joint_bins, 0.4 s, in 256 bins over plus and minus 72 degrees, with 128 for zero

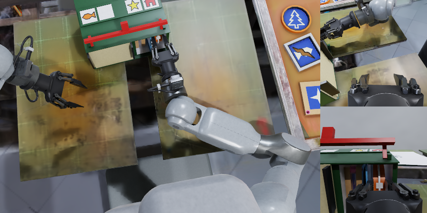R joints -36 56 -25 108 47 -10 52, 621 -79 97, 98 8 -17, 9 -100 0, 28. L joints -53 -31 92 -89 -50 -2 76, 426 190 159, -20 -61 -76, -95 31 0, 60. Camera 112 5 1153, 24 -4 -97, -18 -98 0

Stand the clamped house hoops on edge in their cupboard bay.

128 128 128 128 128 128 129 120 128 128 128 128 128 128 128 173
